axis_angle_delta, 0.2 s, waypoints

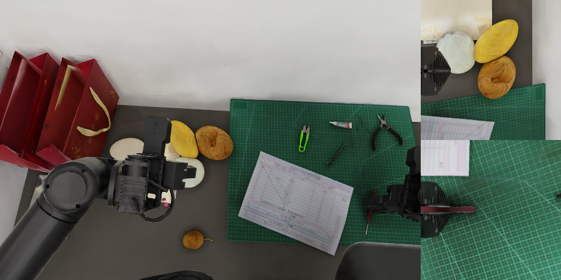R 233 -267 20, 0 0 -100, -29 -96 0, 8. L 281 266 148, 25 -23 -94, -13 -97 20, 0. Camera 131 207 856, 32 1 -95, 5 -100 1

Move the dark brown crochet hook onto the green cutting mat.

right position: -0.1 0.0 -0.7; rotation: -0.33 0.91 -0.24 0.2; gripper: 0.0
left position: -0.2 -0.1 0.1; rotation: -0.09 0.88 0.47 1.1
